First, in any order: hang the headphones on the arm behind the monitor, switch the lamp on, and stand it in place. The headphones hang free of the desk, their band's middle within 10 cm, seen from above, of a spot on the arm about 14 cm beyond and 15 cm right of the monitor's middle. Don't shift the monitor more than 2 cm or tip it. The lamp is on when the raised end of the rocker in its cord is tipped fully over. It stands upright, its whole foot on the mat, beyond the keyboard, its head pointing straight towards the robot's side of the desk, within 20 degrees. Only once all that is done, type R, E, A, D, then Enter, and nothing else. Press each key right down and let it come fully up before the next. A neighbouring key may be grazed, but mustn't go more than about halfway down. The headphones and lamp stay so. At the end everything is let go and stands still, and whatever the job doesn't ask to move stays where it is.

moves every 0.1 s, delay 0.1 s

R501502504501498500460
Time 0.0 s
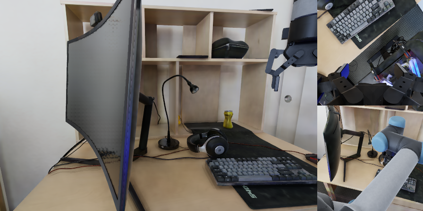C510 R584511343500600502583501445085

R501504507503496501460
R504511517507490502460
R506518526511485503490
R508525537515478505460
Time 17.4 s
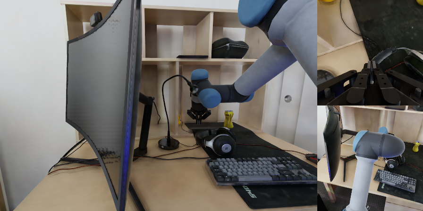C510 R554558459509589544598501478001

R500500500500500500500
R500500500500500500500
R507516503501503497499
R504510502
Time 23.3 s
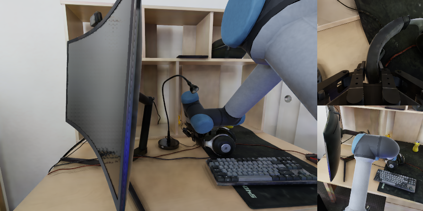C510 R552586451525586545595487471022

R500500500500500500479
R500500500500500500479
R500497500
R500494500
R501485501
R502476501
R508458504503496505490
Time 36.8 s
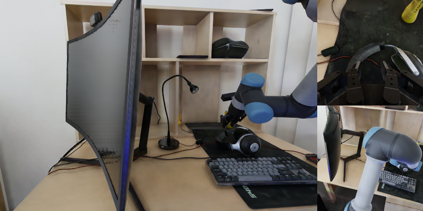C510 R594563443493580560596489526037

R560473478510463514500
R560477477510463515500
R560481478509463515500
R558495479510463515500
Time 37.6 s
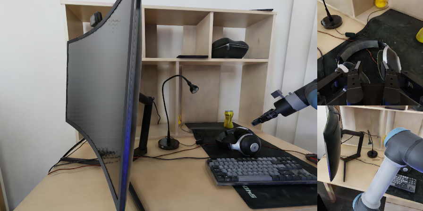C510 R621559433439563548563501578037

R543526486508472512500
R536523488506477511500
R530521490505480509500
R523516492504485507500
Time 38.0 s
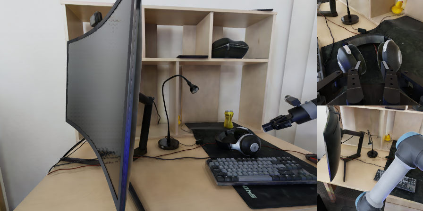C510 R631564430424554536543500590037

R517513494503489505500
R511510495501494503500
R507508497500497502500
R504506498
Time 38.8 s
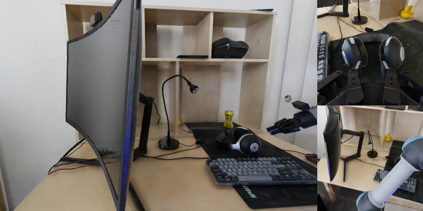C510 R635566429419550530535500594037

R501503499
R501502499
hold
hold
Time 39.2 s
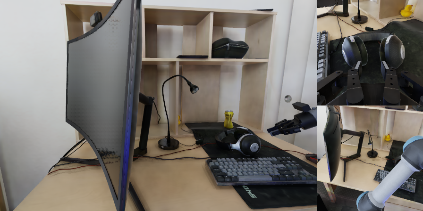C510 R635567428419550530535500594037

hold
hold
R498500501501499500463
R497502502501499500463
R494505504500499500463
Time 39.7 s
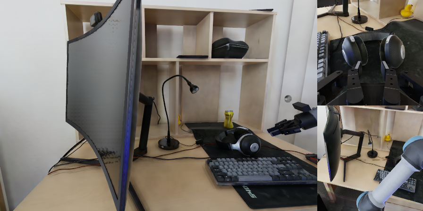C510 R635568428419550530535500594037

R492508506
R489512509500500500473
R486515511500500500488
R484517512
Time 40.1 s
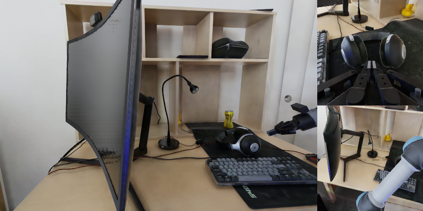C510 R634570430419550530535500594001

R481518512
R478518512
R476518512
R474518511
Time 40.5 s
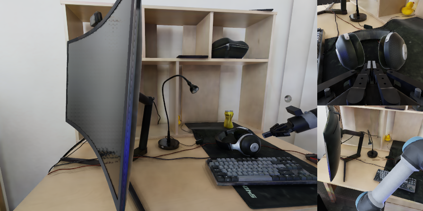C510 R630574433419550530535500594001

R473517510
R475515509
R477514507
R481511506
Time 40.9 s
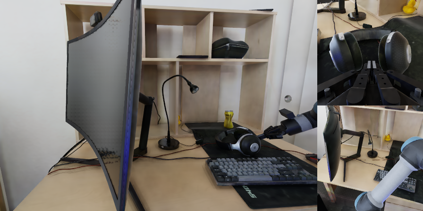C510 R624578435419550530535500594001

R485508504
R489505502
R493503501
R495502501
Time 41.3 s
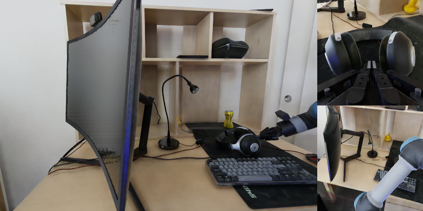C510 R621579436419550530535500594001

R496502500
R496502500
R497501500
R498501500
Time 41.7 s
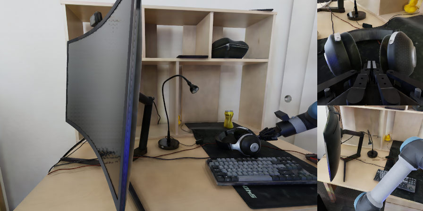C510 R621580436419550530535500594001

hold
hold
hold
hold
R500500500500500500530
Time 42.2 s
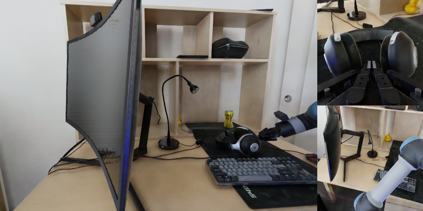C510 R620580436419550530535500594001

R500500500500500500530
R500500500500500500530
R500500500500500500530
R500500500500500500521
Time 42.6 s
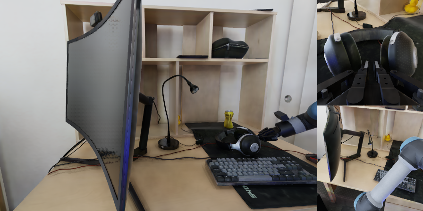C510 R620580436419550530535500594025

R500500500500500500507
hold
hold
hold
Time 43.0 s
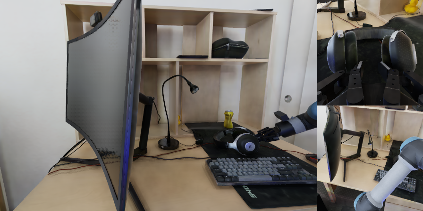C510 R620580436419550530535500594032

hold
hold
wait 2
R500500500500500500481
R500500500500500500481
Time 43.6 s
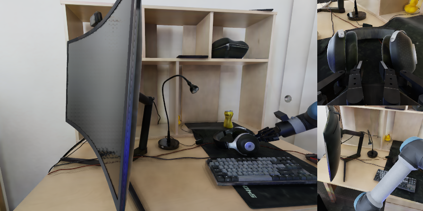C510 R620580436419550530535500594032

R500500500500500500481
hold
R500500500500500500490
hold
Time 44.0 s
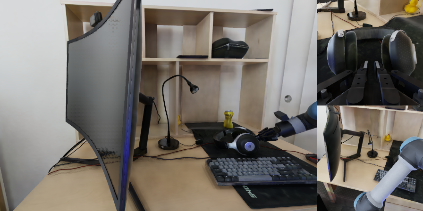C510 R620580436419550530535500594013

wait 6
R502497499
R504494498
R509485497
R514476495
R513463496499507497500
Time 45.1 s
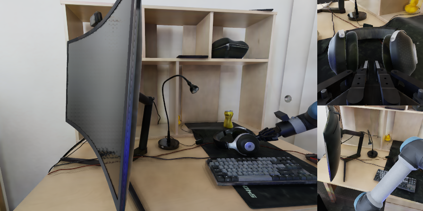C510 R621578435418550530535501594012

R511453496497514494500
R503449498494522491500
R495448499493529489500
R482456504492533487500
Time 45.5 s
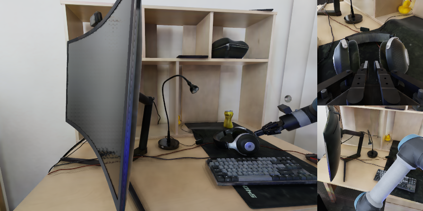C510 R622567435427556539549503587012

R470463508492535486500
R460472513492536486500
R453478516492536485500
R449484518492537485500
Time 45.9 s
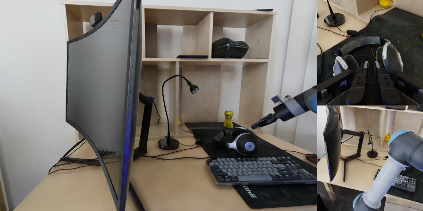C510 R615562437445567550569502572012

R447487519493537485500
R445499518493537485500
R445509517494537485500
R444519515494537485500
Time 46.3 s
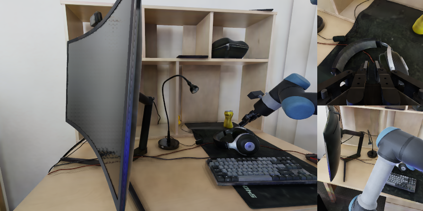C510 R602561441471577557588497548012

R444526514494537484500
R446531512494536485500
R447532512495534485500
R452529511496531486500
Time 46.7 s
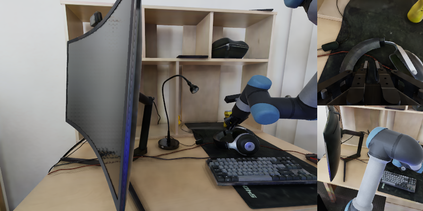C510 R589569445499583556597487520012

R456526510496528488500
R463522509497523490500
R469518507497519491500
R477513506498514493500
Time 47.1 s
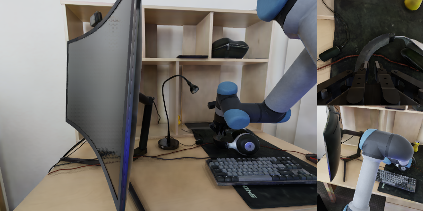C510 R578576447521584551597477497012

R483509505498511495500
R489505503499507497500
R493503503500504498500
R496501502
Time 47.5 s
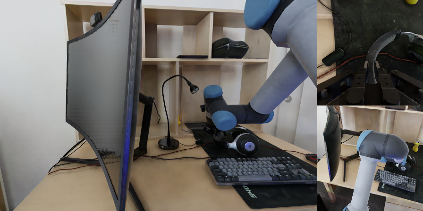C510 R575578448527583548596474491012

R498500502
R499499502
R500498502
R500498502
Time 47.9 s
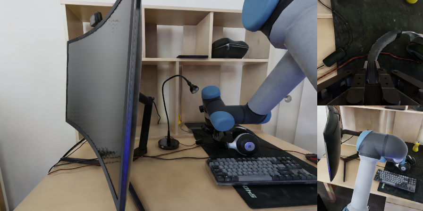C510 R575578448528583548596473490012

R500498501
hold
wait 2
R500502502500501500525
R499504504499503500525
